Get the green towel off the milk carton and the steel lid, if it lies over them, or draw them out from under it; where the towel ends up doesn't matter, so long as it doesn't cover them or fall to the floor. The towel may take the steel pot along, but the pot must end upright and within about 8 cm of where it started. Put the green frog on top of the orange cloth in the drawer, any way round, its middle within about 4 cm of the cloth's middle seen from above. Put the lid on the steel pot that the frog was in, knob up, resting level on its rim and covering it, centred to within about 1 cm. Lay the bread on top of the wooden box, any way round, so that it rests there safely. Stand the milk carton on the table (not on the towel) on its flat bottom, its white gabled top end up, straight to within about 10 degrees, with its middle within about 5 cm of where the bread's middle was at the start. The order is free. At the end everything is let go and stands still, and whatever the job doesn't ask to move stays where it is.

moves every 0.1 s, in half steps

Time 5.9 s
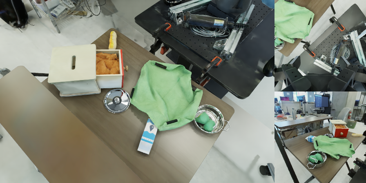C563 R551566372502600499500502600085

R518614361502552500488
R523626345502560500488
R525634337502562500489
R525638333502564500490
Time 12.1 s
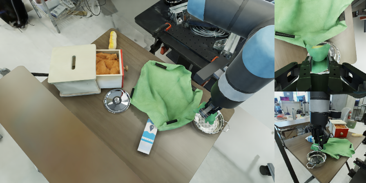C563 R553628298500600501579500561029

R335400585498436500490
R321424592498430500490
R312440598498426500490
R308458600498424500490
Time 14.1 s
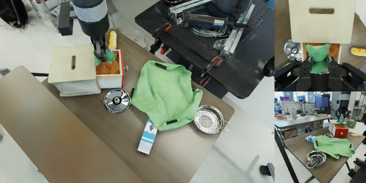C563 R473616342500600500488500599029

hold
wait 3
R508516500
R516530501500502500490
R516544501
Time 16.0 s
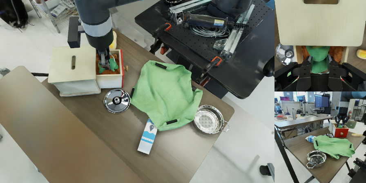C563 R474628342500600500489500599029

R504504500500500500517
R504502500500500500517
R504502500500500500517
R502502500500500500513
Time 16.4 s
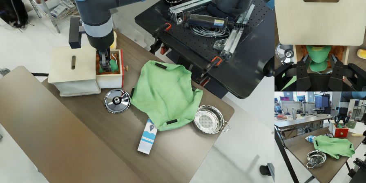C563 R474629342500600500489500599045

hold
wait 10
R500470500
R500440500
R500414508500504500500
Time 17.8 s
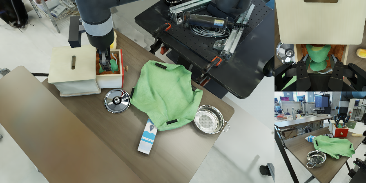C563 R475628342500600500489500599046

R499396516500506500500
R498412534500530500500
R499432548500554500500
R498458566498576500500
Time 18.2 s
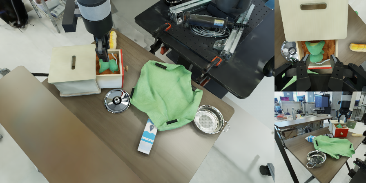C563 R475617344500600500496500600046

R498478578498590500500
R499490586500598500500
R501496590500602500500
R501498592500604500500
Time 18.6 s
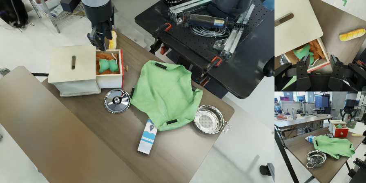C563 R474615354500600500538500593046

R501498594500604500500
R501500592500604500505
R499504592500604500505
R499512590500600500507
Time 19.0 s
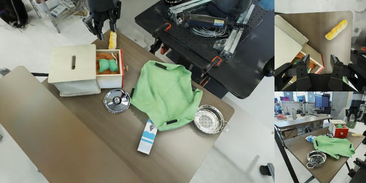C563 R474616365500600500573500568048

R501522590500596500507
R500550600500596500500
R500574610500596500500
R500582602500586502500
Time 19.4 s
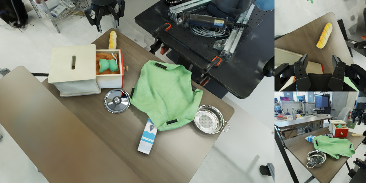C563 R473621377500600500594500534053

R501584594500576500500
R502564566500554500500
R504544544500534500500
R503526524500520500500
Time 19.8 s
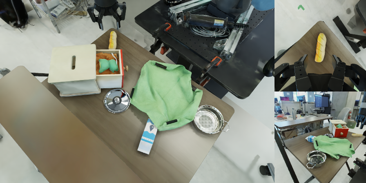C563 R473628386500600500600500509053

R503514512500510500500
R504508506
R504504504
R502504504
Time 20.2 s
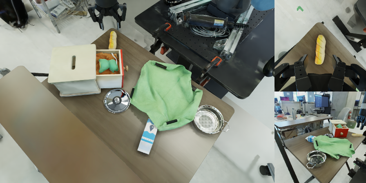C563 R473630387499600500600501506053

hold
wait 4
R500528496500502500500
R500556492500506500500
R500578492500508500500
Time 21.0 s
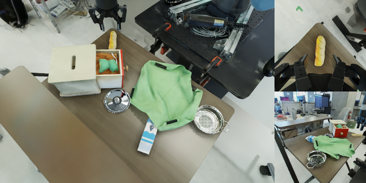C563 R473633387500600500600500505053

R500590492500508500500
R500588494500506500500
R502580494
R502558496
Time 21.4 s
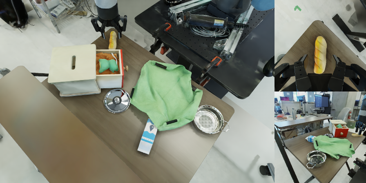C563 R473643386500600500600500502053

R502538496
R502522496
R500510498
R500504498
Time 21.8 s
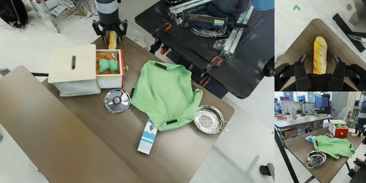C563 R473647386500600500600500502053

hold
R500498498500500500460
R500496500500500500460
R500496500500500500460
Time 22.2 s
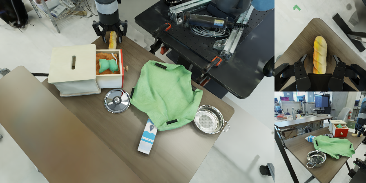C563 R473647386500600500600500502046

hold
R500496500500500500460
R500496500500500500472
R498496500500500500473
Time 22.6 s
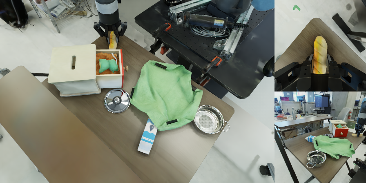C563 R473647386500600500600500502026

R498498500500500500473
R498498500500500500473
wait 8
R500474500
R500446500
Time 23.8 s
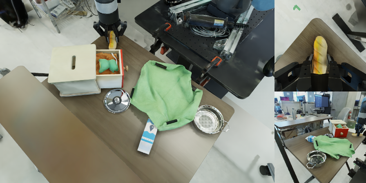C563 R473646386500600500600500502026

R498398498
R496360494
R486336469500496500490
R477322447500492500490
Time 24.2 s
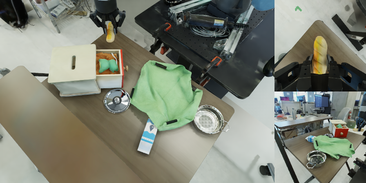C563 R472632385500600500600500502026

R461336412500488500490
R448352383500484500490
R436390354500478500490
R425422334500476500490
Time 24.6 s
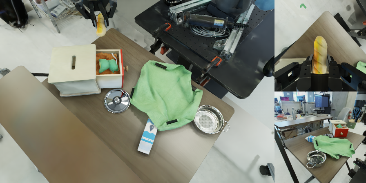C563 R466613372500600500600500509026

R420456321500474500490
R416480313500474500490
R427508332500478500490
R436528352500480498490
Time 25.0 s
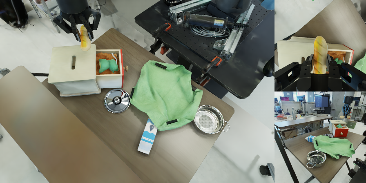C563 R456609351499600500598501519026

R456550393500486498490
R472564428500492498490
R484564459
R493558478
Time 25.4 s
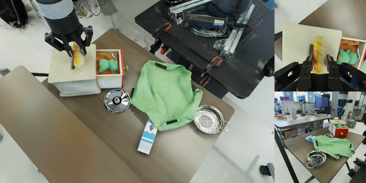C563 R452615341500600500597500523026

R497542488
R498528494
R500520496
R502514498
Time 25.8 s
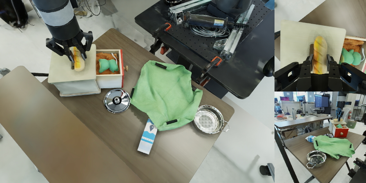C563 R451618340499600500597501523026

R502512498
R502510500
R502508500500500500523
R502504500500500500523
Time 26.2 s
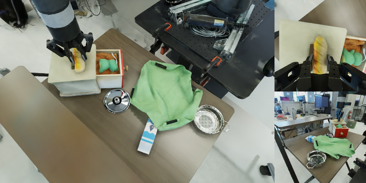C563 R451619339500600500597500523026

R502502500500500500523
R502500500500500500523
R500498500500500500517
R500498500
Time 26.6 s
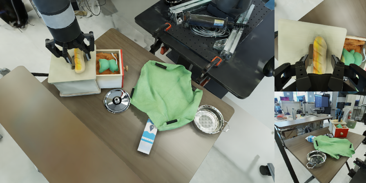C563 R452619339500600500597500523049

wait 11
R500468500
R500436500
R532416474500494500500
R565404446500490500500
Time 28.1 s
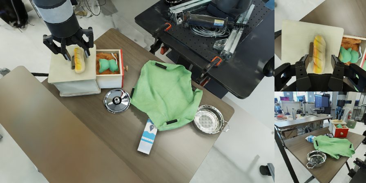C563 R453614339500600500597500524049

R605426412500484500494
R634452387500478500494
R636520387500478500490
R630580395502480500490
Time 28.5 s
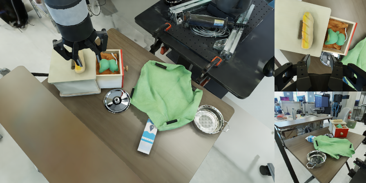C563 R466608327500600500595500531044

R611632412502486500491
R592668427500488500492
R573664446500492500494
R556650459500494498495
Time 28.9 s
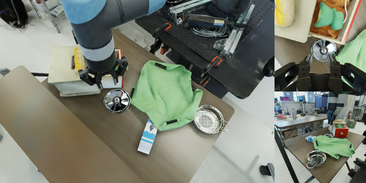C563 R478624317499600500593501537035

R539608474
R525572485
R516544493
R510528499
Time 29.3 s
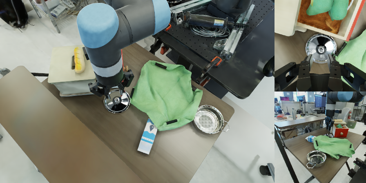C563 R481634314500600500593500538034

R506516500
R502508502
hold
R498496502
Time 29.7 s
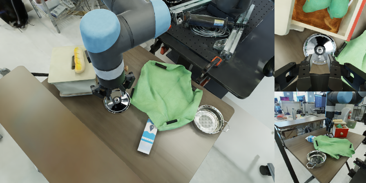C563 R482636314500600500593500538034

R498494502
R498494502
R498494502
R498494502
R498492500
R498494500
R498494500
R498496498
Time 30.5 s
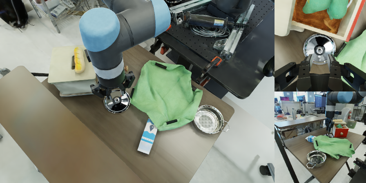C563 R482636315500600500593500538034

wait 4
R498524502
R498548506
R498558506
R500564506
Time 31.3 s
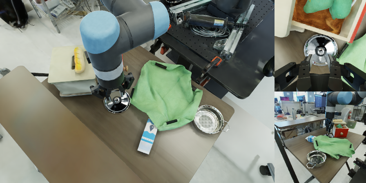C563 R481638314500600500593500538034

R500560506
R502556506
R502544504
R504532504
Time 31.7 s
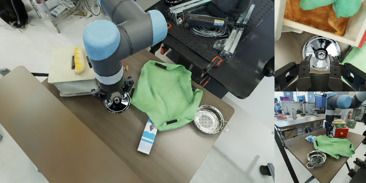C563 R481644315500600500593501538034

R504524504
R504518504
R504514504
R504512504
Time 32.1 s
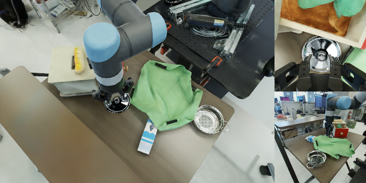C563 R481645315500600500593500538034

R504512504502500500466
R504508504502500500466
R502506502500500500466
hold
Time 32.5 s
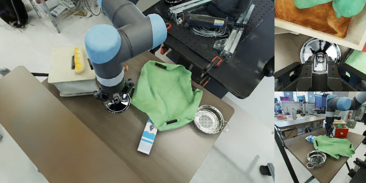C563 R481646315500600500593500538019

R502500500500500500479
R502498500500500500484
R502498500500500500484
R502498500500500500484
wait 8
R502474496
R502448494
R511402487
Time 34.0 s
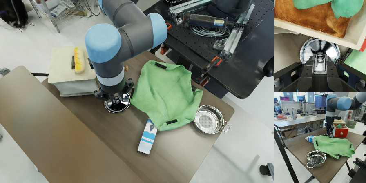C563 R481645315500600500593500538016

R519362479
R562364467500508502490
R604380460500516502490
R643418454500524502490
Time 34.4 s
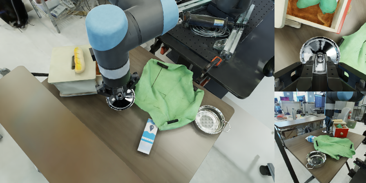C563 R488631312500600501594500535016

R671450453500528500490
R689474452498532500490
R697486453498532500490
R701494453498532502490
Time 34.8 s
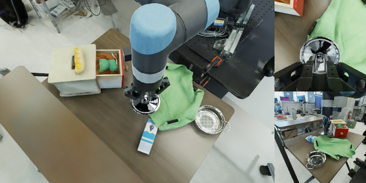C563 R509628307501600501597499523016

R701496453498532502490
R703498453498532502490
R703498453498530502490
R699498455500528502490
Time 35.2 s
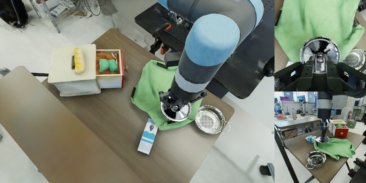C563 R533629302500600501599500510016

R695500457500526502490
R666498463500520502490
R638496468498516500490
R593494477498510500490
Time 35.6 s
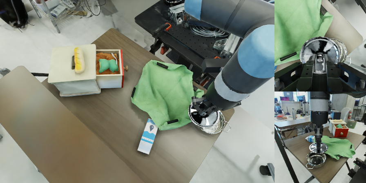C563 R554630297500600501600500501016

R559492485498506500490
R533492490
R516490493
R508490494
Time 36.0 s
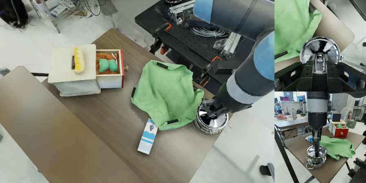C563 R559630296500600501600500499016

R504490494
R502490496
R500494496
R498496498
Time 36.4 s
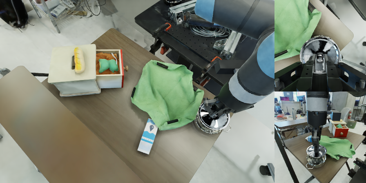C563 R560629296500600500600500499016

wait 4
R502524500
R506548500
R506558500
R508564502
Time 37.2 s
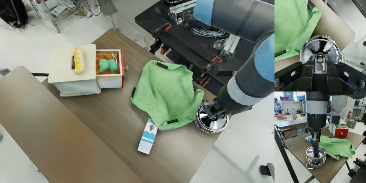C563 R560632295500600500600500499016

R508558502
R506550504
R506538504
R506528504
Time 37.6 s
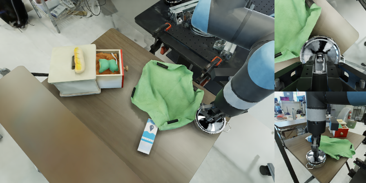C563 R560637295500600500600500499016

R504518504
R504514504
R504510504
R504506502
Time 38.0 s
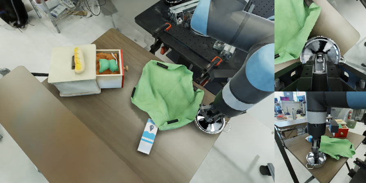C563 R560639295500600500600500499016

R502502502500500500522
R502500500500500500522
R502500500500500500522
R502500500500500500522
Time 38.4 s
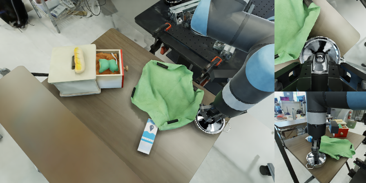C563 R561640296500600500600500499024

R500498500500500500514
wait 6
R498496500
hold
hold
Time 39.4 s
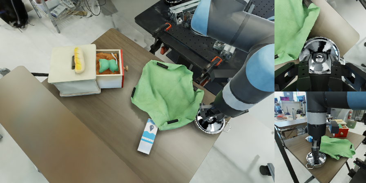C563 R561639296500600500600500499038

hold
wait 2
R498472498
R498444498
R459426486512508499500
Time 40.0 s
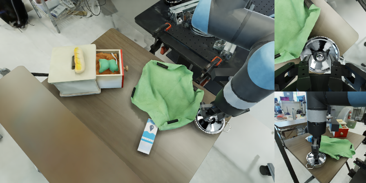C563 R560637296500600500600500499038

R417414473524516499500
R370434459538526496509
R337454447548532495509
R315476442554536493515
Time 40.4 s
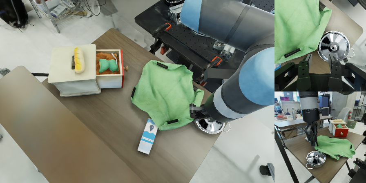C563 R547628291502599513599500490042

R303492439557540491515
R301500439555538489512
R301504439551536489511
R329508448543528490508
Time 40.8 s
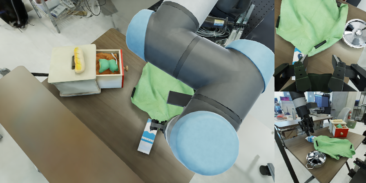C563 R523627283509594534597500474055

R356508458535522492507
R403510473524516493500
R441510485514510495500
R470510494508506496500
